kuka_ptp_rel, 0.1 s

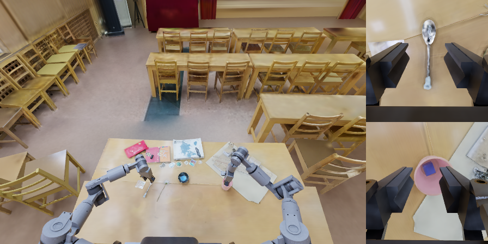R joints 147 -55 -124 -89 58 111 -25, 467 -337 170, 11 -2 -99, 96 -26 11, 33. L joints 35 75 -33 -70 -55 88 -41, 503 257 78, 0 -1 -100, -34 -94 1, 44. Camera -54 -45 1370, 68 2 -73, 1 -100 -2

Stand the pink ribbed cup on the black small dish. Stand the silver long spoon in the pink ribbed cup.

R: PTP_REL {A1 -1.89, A2 0.41, A3 1.17, A4 -1.43, A5 -0.35, A6 -0.32, A7 -0.04}
R: GRIP(34.2)
L: PTP_REL {A1 0.70, A2 0.06, A3 0.17, A4 -1.23, A5 0.63, A6 0.04, A7 -1.07}
L: GRIP(45.5)
